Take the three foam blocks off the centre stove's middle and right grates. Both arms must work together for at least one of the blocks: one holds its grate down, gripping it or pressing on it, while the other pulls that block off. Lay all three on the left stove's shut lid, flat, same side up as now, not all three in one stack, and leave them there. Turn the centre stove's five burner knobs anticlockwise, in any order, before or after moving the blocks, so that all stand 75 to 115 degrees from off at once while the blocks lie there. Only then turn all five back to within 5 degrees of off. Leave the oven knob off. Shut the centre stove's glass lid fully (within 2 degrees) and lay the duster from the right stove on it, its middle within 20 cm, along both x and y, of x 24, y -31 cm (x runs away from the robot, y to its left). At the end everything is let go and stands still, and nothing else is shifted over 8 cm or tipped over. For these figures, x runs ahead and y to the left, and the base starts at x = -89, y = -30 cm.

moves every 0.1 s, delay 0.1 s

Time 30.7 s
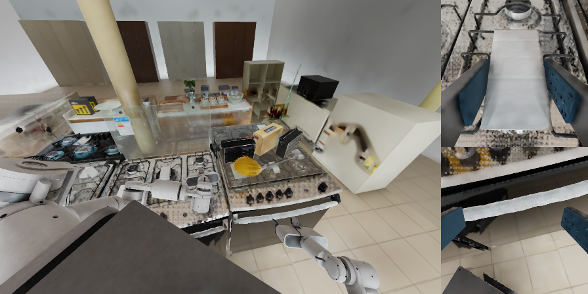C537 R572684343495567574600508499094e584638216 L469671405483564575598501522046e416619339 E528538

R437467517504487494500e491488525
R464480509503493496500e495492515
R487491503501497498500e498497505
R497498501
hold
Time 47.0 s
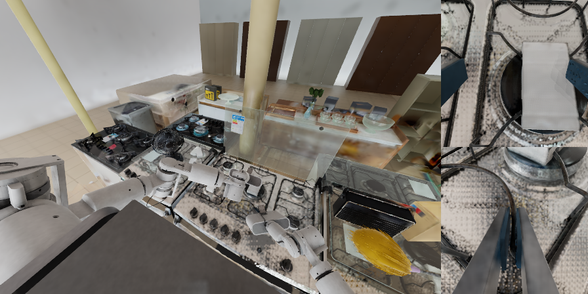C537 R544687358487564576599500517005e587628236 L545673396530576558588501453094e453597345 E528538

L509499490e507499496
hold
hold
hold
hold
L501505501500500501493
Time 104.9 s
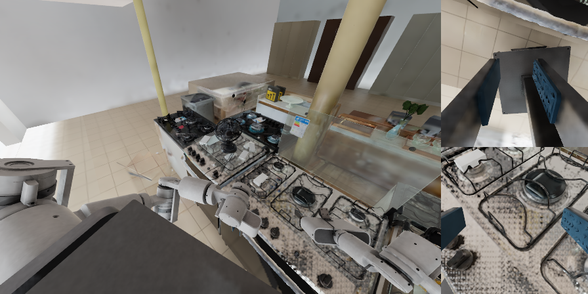C537 R594652332505564577600500493094e640609225 L519673323503600508583502445030e453608333 E528538

B495499521
B495500521
B495500521
B495500521
B495500521
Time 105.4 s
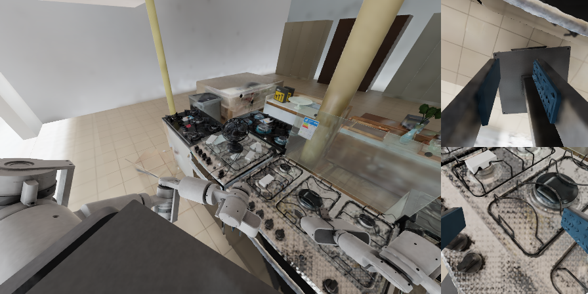C537 R593651337505564577600500494094e640608230 L518672326503600508584502445030e452607337 E528538

B495500521
B495500521
B494499521
B494499521
B494499522
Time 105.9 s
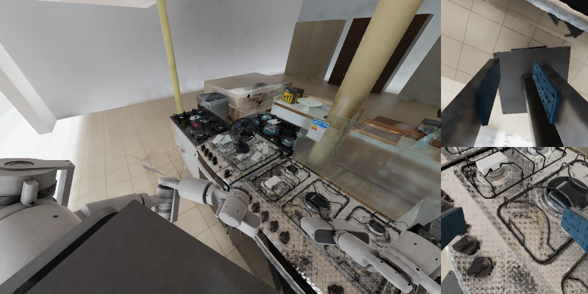C537 R590651337505564577600500493094e637609230 L515673326503600508584502445030e450608337 E528538

B495500521
B495500521
B495500521
B495500521
B495500521
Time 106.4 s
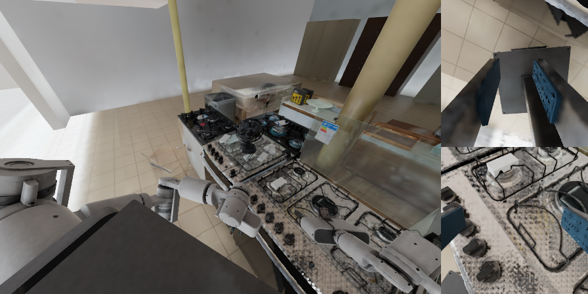C537 R593656339505564577600500493094e639613232 L517677329503600508583502445030e452612340 E528538

B495500522
B495500521
B496500516
B497500510
B497500505
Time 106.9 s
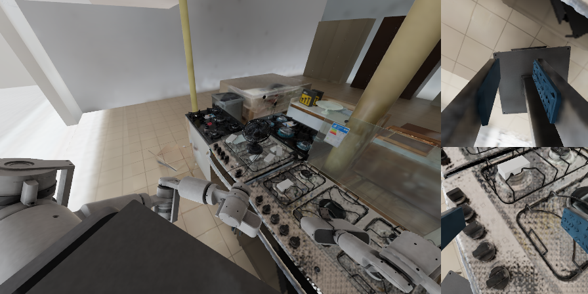C537 R593655332505564577600500494094e640612225 L518676321503600508584502445030e452611332 E528538

hold
hold
hold
hold
E195495
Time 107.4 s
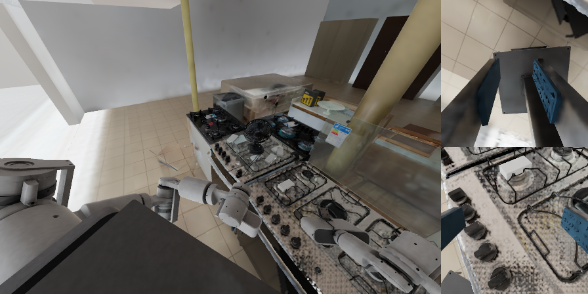C537 R593655332505564577600500493094e640612225 L518676321503600508584502445030e452611332 E523538

E195495
E237498
E307500
E379500
E450500
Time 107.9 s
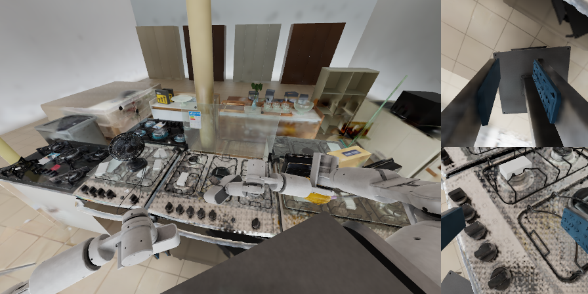C537 R484654371444564553569500572094e596611338 L443675307496600507596502528030e393610263 E476537

E490500
hold
hold
R500501502501499499500e501498501
R501504504502497497500e501495504
R504507508503496494500e501491507
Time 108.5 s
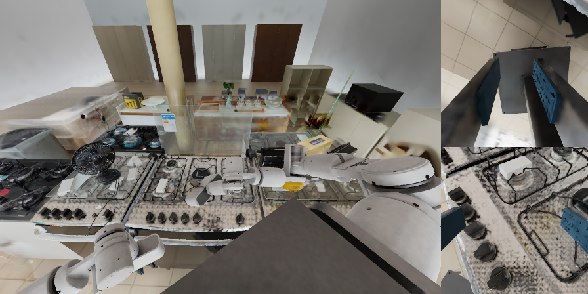C536 R460651368436564543555499584094e575608355 L431672298495600507589502545030e389607246 E467537

R506509513505494492500e500487510
R509511519507492490500e501482512
R512512524508492487500e501478514
R515512530508491486500e500474515
R519510537509490485500e503471516
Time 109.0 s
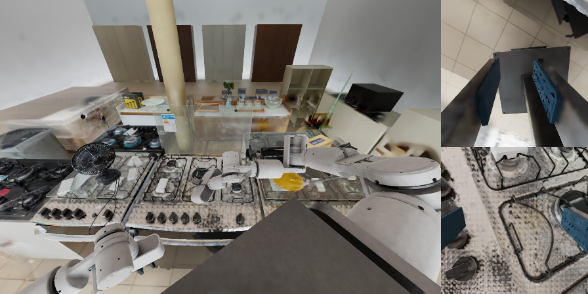C536 R465657377444571542541480589094e576599361 L431672298495600507589502545030e389607246 E467537

R524507545510491484500e504468516
R527502551509492484500e504465516
R530496557509492484500e505462515
R533489562509493485500e507461513
R536482566509495486500e509460511
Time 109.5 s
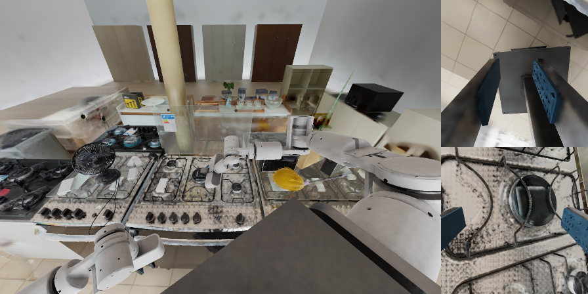C536 R479659402459579546515456589094e578581369 L431672298495600507589502545030e389607246 E467537

R539475569509496487500e510459509
R542467571509496488500e512458507
R543459571509498490500e513459505
R544453569509499492500e514461502
R545448567509500493500e514463500
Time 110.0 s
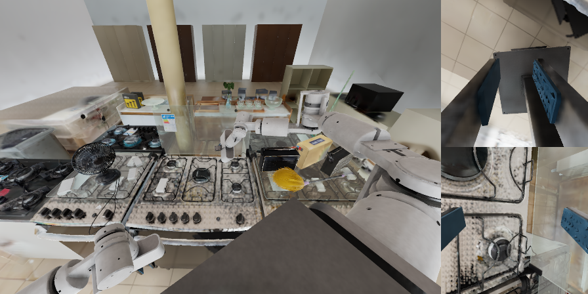C536 R501643438474579556496441581094e584561373 L431672298495600507589502545030e389607246 E467537

R546445563508501494500e514465498
R545443557508501496500e515468497
R543442551509501497500e515471496
R542444545509501497500e514474495
R538448538507501498500e512478495
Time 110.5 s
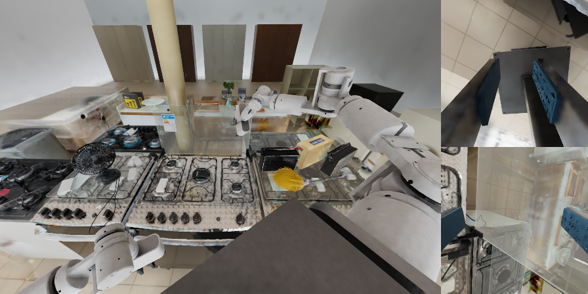C536 R526615468482571568489430571094e592544371 L431672298495600507589502545030e389607246 E467537

R534455531506502499500e510482495
R528463524506502499500e509486496
R520472517504501499500e507490497
R511484509e504494498
R504494503e502497499
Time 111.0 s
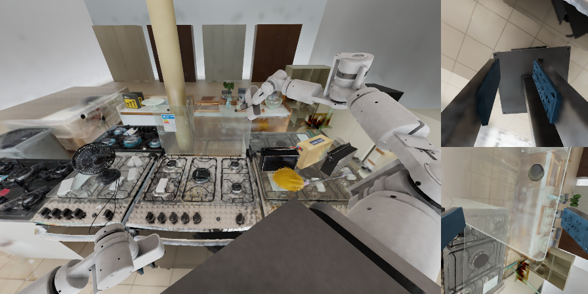C536 R540595481485565575489424564094e596536369 L431672298495600507589502545030e389607246 E467537

hold
hold
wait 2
R500504505
R500507510
R500509511501500500500
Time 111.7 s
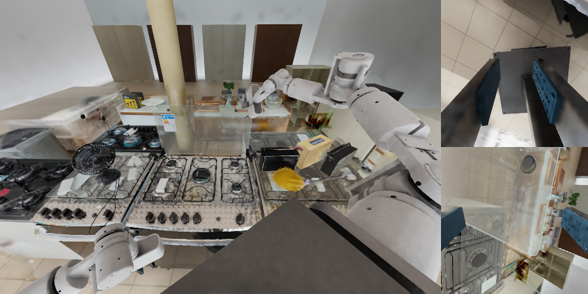C536 R542595483485564575489424564094e596536369 L431672298495600507589502545030e389607246 E467537

R500509511
R500509511
R500505506
R499506506
R500507509
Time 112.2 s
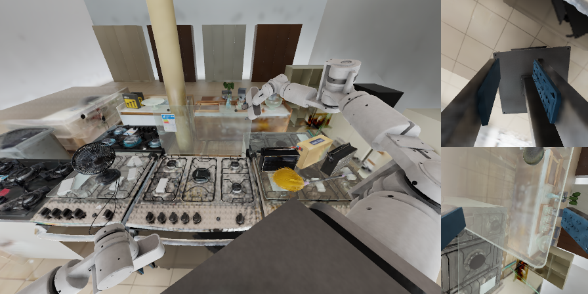C536 R543599488486564576489423563094e592541371 L431672298495600507589502545030e389607246 E467537

R500509510
R500509511
R499509511
R499506506
R499501495499500501500
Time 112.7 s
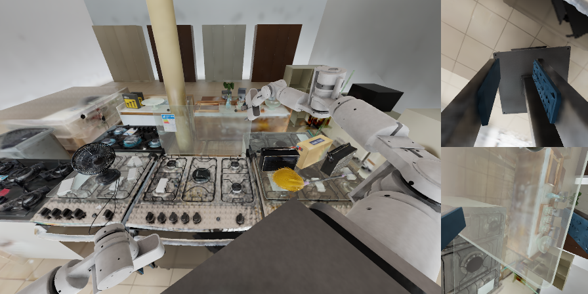C536 R543603493486564576489423563094e586545372 L431672298495600507589502545030e389607246 E467537

R499497488498500500500
R500496487497501499500
R501497487497501499500
R500497486497500499500
R501497486497500499500
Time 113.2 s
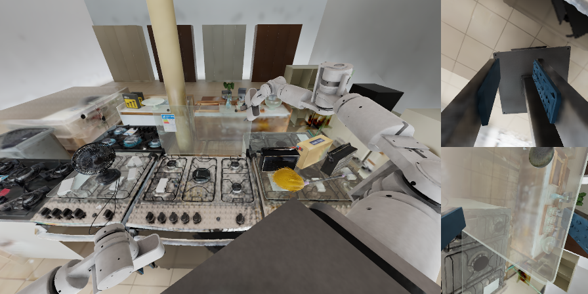C536 R541602488486567573490426566094e589542371 L431672298495600507589502545030e389607246 E467537

R500497486497501500500
R500497487497501500500
R500497487497500499500
R500497486496501499500
R500497486495501499500
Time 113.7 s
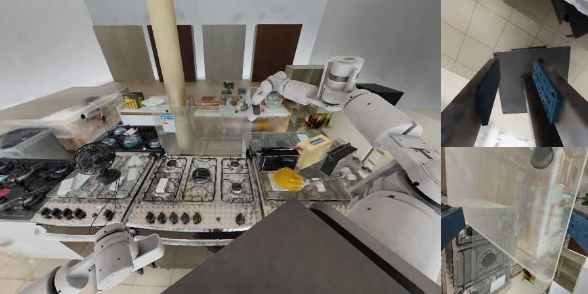C536 R541600480487571569490430570094e592538370 L431672298495600507589502545030e389607246 E467537

R500497486495501499500
R499497486496501499500
R499497485496501499500
R500497485495500499500
R500497486495500499500
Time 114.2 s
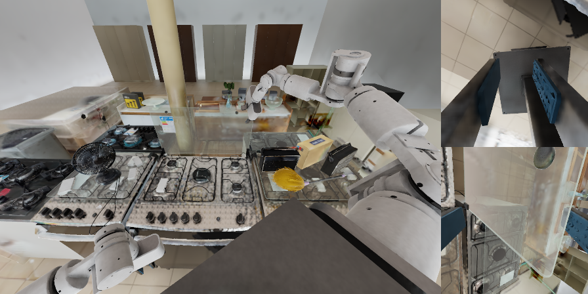C536 R542599473490577563490436576094e592535369 L431672298495600507589502545030e389607246 E467537

R500498491
R500499490497501500500
R499499487496501499500
R499498486496501499500
R499498486496501500500
